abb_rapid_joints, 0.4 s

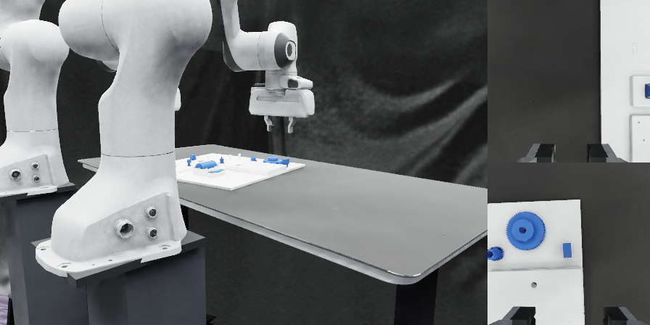R joints 14 25 5 -117 -3 142 58, 567 -51 129, 0 1 -100, 13 -99 -1, 47. L joints 10 -1 3 -155 0 154 48, 402 342 139, 1 0 -100, 17 -99 0, 22. Camera -312 -802 235, 69 70 -18, 72 -70 0
T_ROB_R: MoveAbsJ [14.3,25.2,5.1,-116.6,-2.6,141.9,58.2], vmax, fine, tool0;
T_ROB_R: g_MoveTo 47.3;
T_ROB_L: MoveAbsJ [9.7,-0.7,3.2,-154.6,0.0,154.4,48.2], vmax, fine, tool0;
T_ROB_L: g_MoveTo 21.6;

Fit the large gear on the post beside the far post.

T_ROB_R: MoveAbsJ [17.9,37.2,4.6,-102.6,-4.4,139.6,61.3], vmax, fine, tool0;
T_ROB_R: g_MoveTo 47.9;
T_ROB_L: MoveAbsJ [9.7,-0.8,3.2,-154.5,0.1,153.8,48.0], vmax, fine, tool0;
T_ROB_L: g_MoveTo 23.8;
